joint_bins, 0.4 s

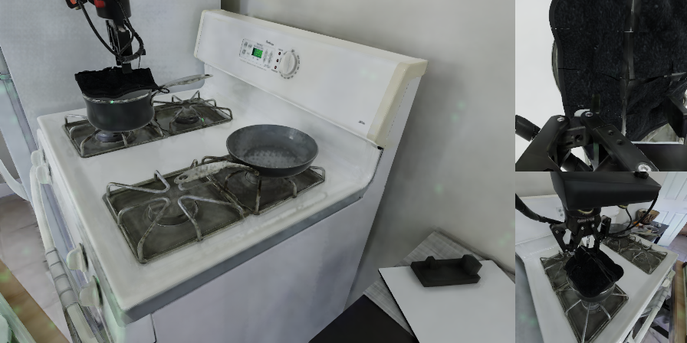R joints -82 -23 105 -111 25 117 33, 512 306 183, 2 1 -100, 34 94 2, 65. Camera 68 -461 420, 68 50 -55, 62 -78 6

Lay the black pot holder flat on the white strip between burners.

112 118 136 139 135 123 121 185
